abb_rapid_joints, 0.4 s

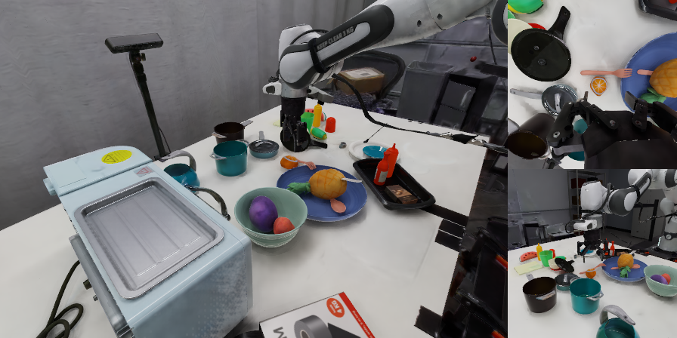R joints -7 48 1 -71 0 118 -64, 739 -84 88, -4 0 -100, -85 52 3, 83. Camera 311 572 492, 57 -62 -54, -75 -66 -2
MoveAbsJ [-6.7,48.5,0.5,-71.2,-0.5,118.3,-64.1], vmax, fine, tool0;
g_MoveTo 83.4;

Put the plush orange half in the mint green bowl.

MoveAbsJ [-7.3,50.4,1.1,-70.6,-0.4,121.2,-65.7], vmax, fine, tool0;
g_MoveTo 84.0;
